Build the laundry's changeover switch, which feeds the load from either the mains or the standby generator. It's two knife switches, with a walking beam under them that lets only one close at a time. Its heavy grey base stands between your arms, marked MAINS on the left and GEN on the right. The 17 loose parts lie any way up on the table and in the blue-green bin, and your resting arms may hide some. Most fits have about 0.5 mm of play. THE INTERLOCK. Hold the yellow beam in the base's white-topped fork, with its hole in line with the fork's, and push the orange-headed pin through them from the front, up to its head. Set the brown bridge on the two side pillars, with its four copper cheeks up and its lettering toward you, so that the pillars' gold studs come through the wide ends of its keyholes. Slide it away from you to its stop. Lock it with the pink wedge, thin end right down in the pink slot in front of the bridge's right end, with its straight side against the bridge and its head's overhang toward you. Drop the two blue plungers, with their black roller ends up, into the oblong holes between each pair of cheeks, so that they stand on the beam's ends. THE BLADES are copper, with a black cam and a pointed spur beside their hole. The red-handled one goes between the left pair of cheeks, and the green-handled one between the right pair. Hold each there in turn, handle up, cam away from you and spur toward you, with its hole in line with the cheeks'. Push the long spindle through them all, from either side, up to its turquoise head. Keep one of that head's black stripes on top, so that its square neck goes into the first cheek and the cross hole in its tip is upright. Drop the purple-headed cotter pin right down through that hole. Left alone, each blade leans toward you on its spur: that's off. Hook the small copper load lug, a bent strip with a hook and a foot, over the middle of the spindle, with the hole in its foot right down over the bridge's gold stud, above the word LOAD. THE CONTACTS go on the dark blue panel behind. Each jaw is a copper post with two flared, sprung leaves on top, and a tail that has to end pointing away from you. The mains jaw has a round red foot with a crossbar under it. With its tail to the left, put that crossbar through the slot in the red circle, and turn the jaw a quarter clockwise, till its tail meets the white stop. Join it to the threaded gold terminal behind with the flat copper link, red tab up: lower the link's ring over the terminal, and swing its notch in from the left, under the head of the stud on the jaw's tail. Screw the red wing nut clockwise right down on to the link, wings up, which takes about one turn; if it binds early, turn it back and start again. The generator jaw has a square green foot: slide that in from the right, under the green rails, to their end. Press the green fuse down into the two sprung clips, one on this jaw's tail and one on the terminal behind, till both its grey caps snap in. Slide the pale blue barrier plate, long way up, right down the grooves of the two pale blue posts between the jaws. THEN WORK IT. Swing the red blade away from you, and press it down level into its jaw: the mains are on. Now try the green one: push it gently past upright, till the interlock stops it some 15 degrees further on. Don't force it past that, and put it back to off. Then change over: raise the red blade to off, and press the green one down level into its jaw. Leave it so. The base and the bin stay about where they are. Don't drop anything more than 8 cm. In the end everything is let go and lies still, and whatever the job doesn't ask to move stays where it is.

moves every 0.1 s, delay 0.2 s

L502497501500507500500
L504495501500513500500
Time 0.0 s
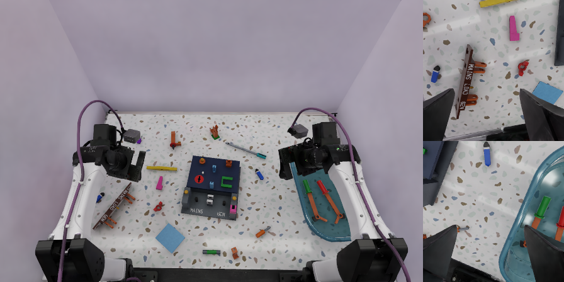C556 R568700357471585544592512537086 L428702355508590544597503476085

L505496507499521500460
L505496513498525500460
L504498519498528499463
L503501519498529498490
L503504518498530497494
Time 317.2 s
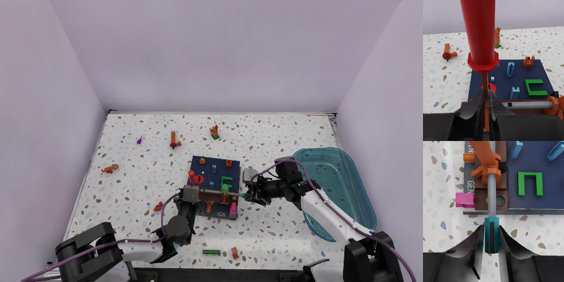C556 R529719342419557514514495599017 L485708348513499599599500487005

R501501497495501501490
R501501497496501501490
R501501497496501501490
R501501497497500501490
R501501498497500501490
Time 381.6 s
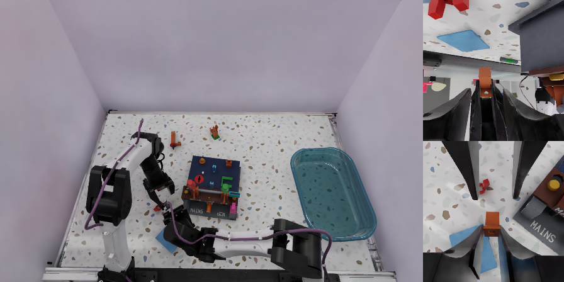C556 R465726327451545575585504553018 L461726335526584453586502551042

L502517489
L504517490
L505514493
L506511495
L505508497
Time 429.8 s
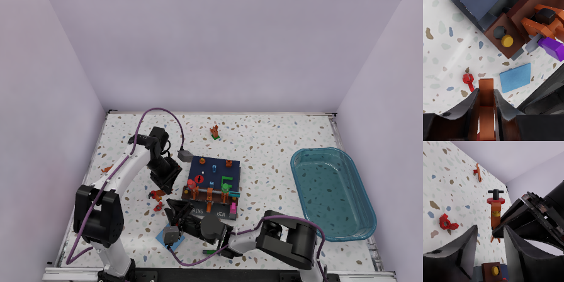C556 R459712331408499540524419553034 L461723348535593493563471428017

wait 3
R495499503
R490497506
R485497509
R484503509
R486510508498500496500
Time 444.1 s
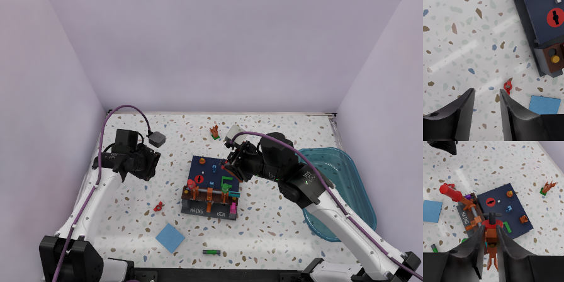C556 R510667346427545551554491584014 L446706361525583551586505450033

R500497500 L501498501
R501498499 L501498501
R501499499
hold
hold
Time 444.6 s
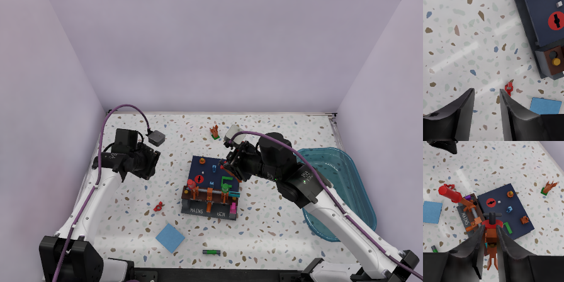C556 R509667347426544552554491584014 L446705361525582552587505450033

hold
hold
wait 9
R505514506496502498490 L501496505502501504512
R509527513492505497490 L502492510504501508512
R513539520489508496490 L502489516506500512509
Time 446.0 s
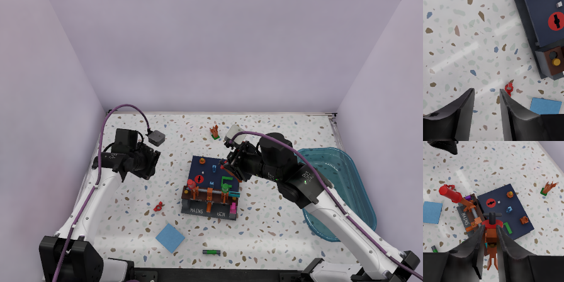C556 R509666347426543552554491584014 L445705362525582552587505450036

R509534517490507497490 L502494513504500511500
R508538516488506497490 L505497514504501513500
R509540515486507497490 L509499515504502515500
R513544517485508497490 L515496518505503517500
R510537514487507498490 L511497515504503514500
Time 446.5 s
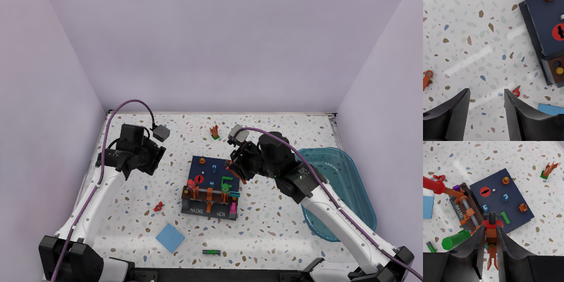C556 R515677352433552553561497579014 L449699366517579559585519450045

R509540508485505497490 L511494516506502515500
R510541505483505497490 L513491516508502517500
R511544504482505497490 L517489517509503518500
R515551500479506496490 L526485516511504518500
R515552494477505495490 L525483515512502519500
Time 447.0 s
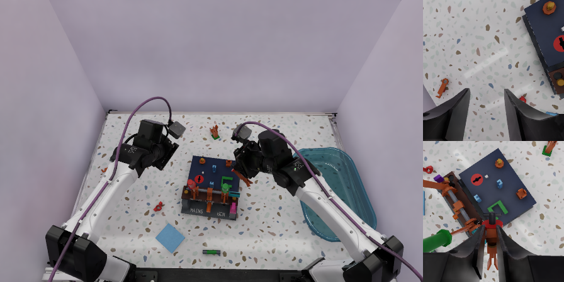C556 R520689357440561551568506573014 L458693371510575565578535448045

R513547492478505496490 L523482514512501518500
R513544490478505496490 L526481512512501517500
R513543488478505497490 L526482509512501516500
R514542486477505497490 L529481507512501516500
R510534488481504497490 L520488505509500513500
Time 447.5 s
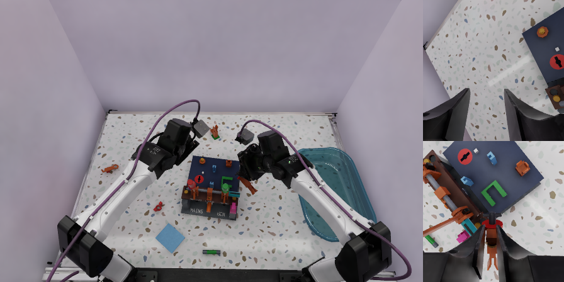C556 R526704357446573541573517566014 L471685374504565576568553450045

R510532486481504498490 L522491502507503510500
R510531484480504498490 L525495498505505509500
R512533483478505498490 L533494495505508507500
R511530484480504498490 L531497496504507506500
R509528482479505498490 L530499492502510505500
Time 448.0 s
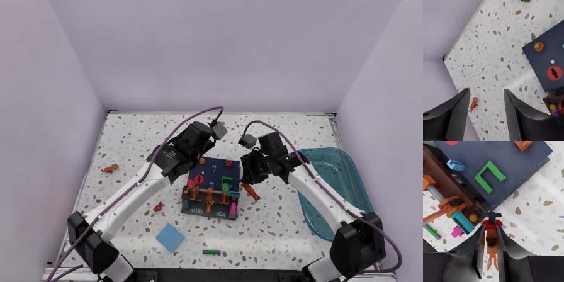C556 R530713355450580531577526558014 L483678372506558581561563451045

R508525481479506499490 L529499489501512503500
R508524480478507499490 L533497485501514502500
R507521480476509499490 L539495478500518500500
R504517480474510499490 L540491474499521498500
R502512482476510500490 L532490477499519497500
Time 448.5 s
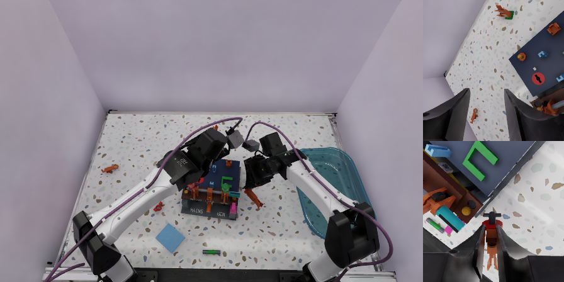C556 R533720352453586520581534547014 L496677366518557580553563443045

R500508487478510500490 L529486474500519496500
R500504491480510500490 L528483470500520495500
R499502493482509500490 L527482471501519495500
R499502493486507501490 L527482468500520495500
R499500492489504501490 L527483467500521495500
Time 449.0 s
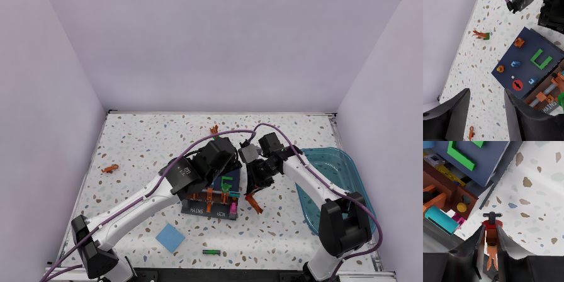C556 R534724349455589507586541530014 L508673355539557572542559431045

R499499493491503501490 L525485469500519496500
R499499493492502501490 L524483465501521496500
R499499495493501500490 L523482463501521495500
R500500496495501500490 L520484465501520496500
R500500497496500500490 L519484462501521496500
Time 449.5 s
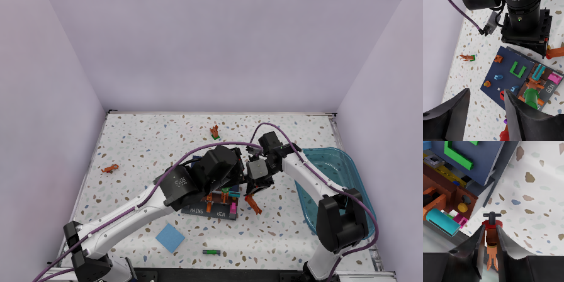C556 R534724348455589503587543524014 L517668344557555560529555422045

R500500497 L519485460501522496500
L517487463501520497500
L514502462502519502500
L510516464503517507500
L507524469503514509500
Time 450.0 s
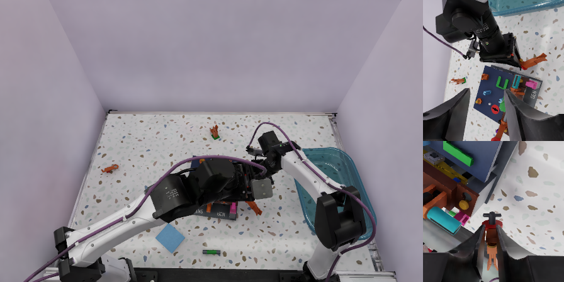C556 R534724347455589500587544522014 L523663330573552545514553417045

L502539478502510514500
L497548487503505517500
L494555492503503520500
L494547494503502517500
L494547503504496518500
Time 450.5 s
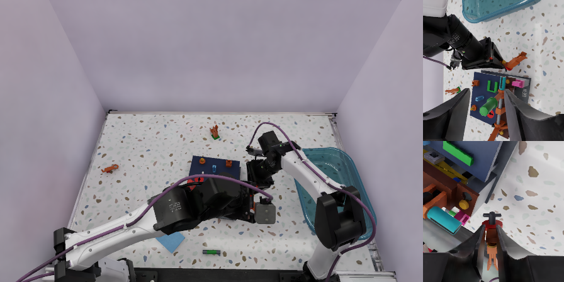C556 R534724347455589500587544522014 L525672321572559537498555417045

L495553510506491520500
L496553511506491520500
L498559516507487522500
L499555521508483521500
L500552524511480521500
